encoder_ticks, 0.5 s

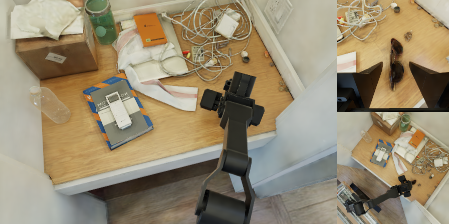R joints -28 125 89 -19 1 2, 474 -260 46, 49 -29 -82, -51 -86 0, 61. Camera 148 7 775, 42 -7 -91, -17 -99 0
1726,3475,3056,1837,2063,2071,61

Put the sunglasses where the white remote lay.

1725,3494,3066,1842,2064,2071,62
